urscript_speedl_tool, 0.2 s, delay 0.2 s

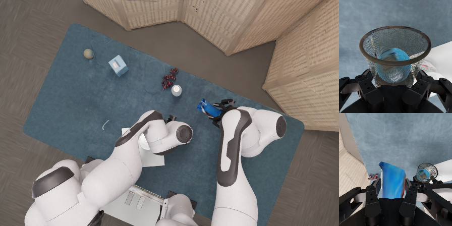R 211 947 51, -46 86 19, -39 0 -92, 49. L -12 1110 -30, -22 97 4, -30 -3 -95, 83. Camera 1200, 1 100 5, 100 -1 0

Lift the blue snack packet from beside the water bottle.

speedl(in_tool([0.000, 0.000, 0.000, 0.00, 0.00, 0.00]), a=5) # right
rq_move(227) # right
speedl(in_tool([0.110, 0.075, 0.003, 0.16, -0.44, 0.14]), a=5) # left
rq_move(126) # left
